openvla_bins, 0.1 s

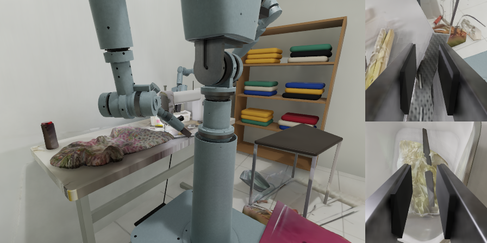R -37 -82 1325, -7 99 -10, -60 4 80, 22. L 25 66 981, 66 55 51, 46 24 -85, 21. Camera 343, 0 -96 -26

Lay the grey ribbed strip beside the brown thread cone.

128 128 128 128 128 128 62 128 128 129 129 128 128 0
